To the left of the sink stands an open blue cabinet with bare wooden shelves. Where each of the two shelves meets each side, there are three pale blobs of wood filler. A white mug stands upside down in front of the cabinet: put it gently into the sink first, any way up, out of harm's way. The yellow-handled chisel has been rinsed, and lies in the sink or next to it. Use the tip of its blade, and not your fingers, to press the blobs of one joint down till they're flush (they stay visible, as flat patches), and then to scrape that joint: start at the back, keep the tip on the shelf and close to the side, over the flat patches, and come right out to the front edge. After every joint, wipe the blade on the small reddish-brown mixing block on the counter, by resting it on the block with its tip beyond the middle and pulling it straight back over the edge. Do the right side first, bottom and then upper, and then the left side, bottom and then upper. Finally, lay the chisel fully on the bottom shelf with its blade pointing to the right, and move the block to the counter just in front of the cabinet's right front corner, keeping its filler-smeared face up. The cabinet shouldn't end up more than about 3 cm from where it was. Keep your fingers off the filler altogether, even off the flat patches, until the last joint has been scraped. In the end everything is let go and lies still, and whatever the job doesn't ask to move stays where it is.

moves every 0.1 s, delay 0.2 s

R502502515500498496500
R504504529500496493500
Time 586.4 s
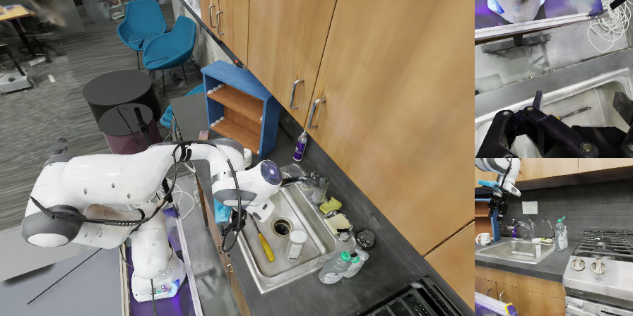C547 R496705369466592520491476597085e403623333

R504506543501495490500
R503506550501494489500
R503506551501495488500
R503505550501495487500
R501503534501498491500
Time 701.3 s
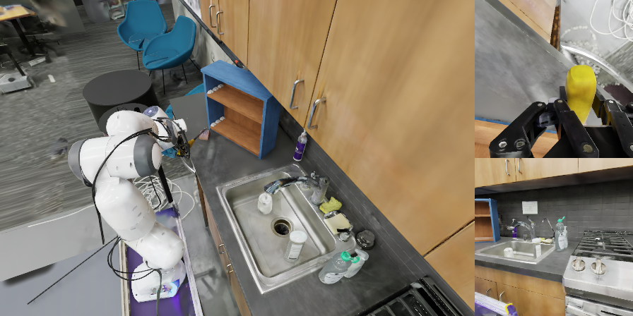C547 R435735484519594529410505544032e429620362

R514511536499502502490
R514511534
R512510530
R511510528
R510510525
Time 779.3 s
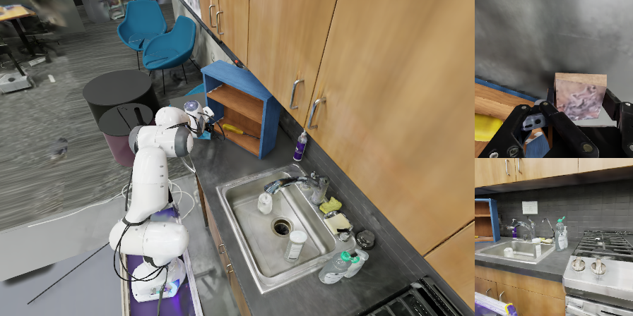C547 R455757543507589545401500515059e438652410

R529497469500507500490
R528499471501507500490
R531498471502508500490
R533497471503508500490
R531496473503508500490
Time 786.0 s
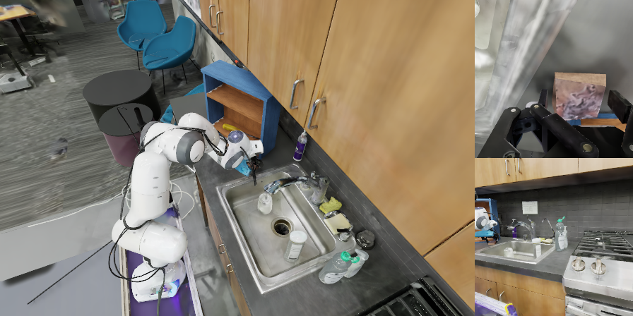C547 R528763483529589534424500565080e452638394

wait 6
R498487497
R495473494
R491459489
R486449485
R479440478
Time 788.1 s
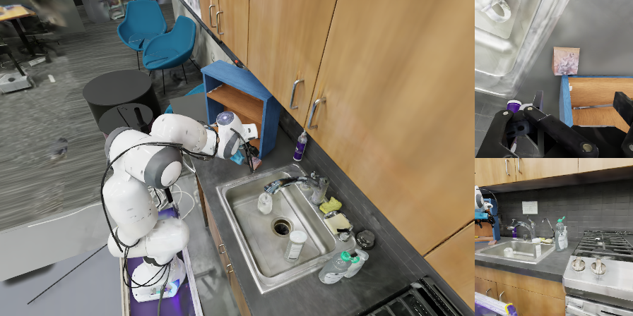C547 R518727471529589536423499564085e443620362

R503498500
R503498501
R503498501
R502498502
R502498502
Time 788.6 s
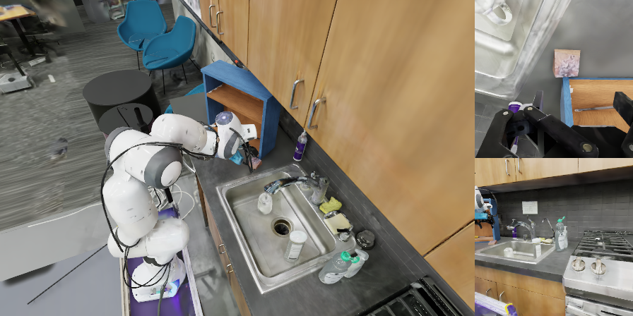C547 R518728471529589534424500565085e443620362

R501499502
hold
hold
hold
hold
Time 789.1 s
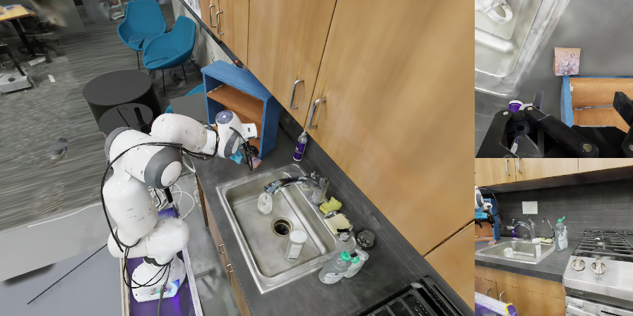C547 R518727471529589534424500565085e443620362

hold
hold
hold
hold
hold
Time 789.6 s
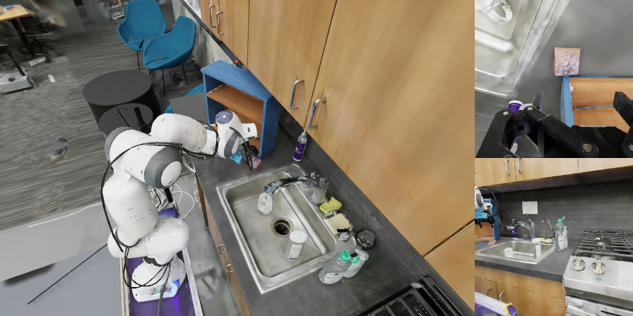C547 R518727471529589534424500565085e443620362

hold
hold
hold
hold
hold
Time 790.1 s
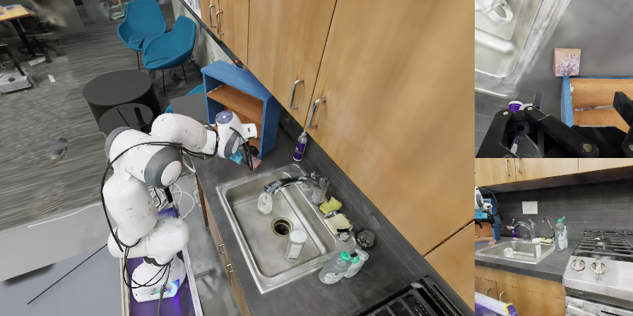C547 R518727471530589534424501565085e443620362

done
